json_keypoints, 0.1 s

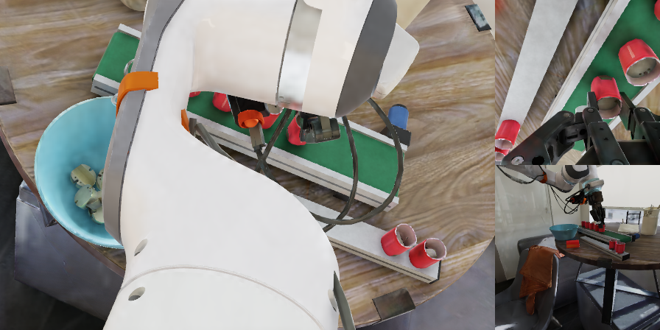R 653 -334 79, -3 -29 -96, 100 3 -4, 27. Camera 298 0 711, 40 -34 -85, -14 -94 31
{"arm": {"points": [656.8, -299.9, 194.2, 629.4, -335.1, 80.3, 676.8, -333.7, 78.4]}}

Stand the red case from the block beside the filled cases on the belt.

{"arm": {"points": [658.3, -305.9, 194.5, 649.1, -338.0, 78.8, 669.2, -337.1, 78.7]}}
